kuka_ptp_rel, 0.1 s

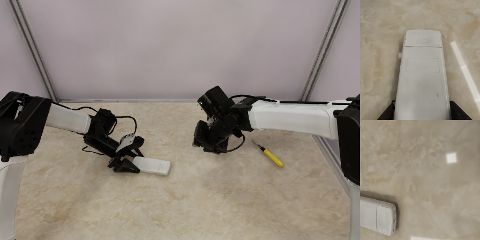R joints 42 112 86 -32 -1 53, 361 -65 109, 37 36 -85, -9 -90 -42, 35. L joints -17 129 80 -29 52 75, 368 143 13, -12 -79 -60, -99 15 0, 54. Camera -174 -3 670, 76 0 -65, 0 -100 0

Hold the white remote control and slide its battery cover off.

R: PTP_REL {A1 0.64, A2 3.25, A3 3.87, A4 -2.21, A5 -1.32, A6 0.73}
R: GRIP(33.8)
L: PTP_REL {A1 -0.03, A2 -0.06, A3 -0.14, A4 0.09, A5 -0.03, A6 -0.05}
L: GRIP(13.9)
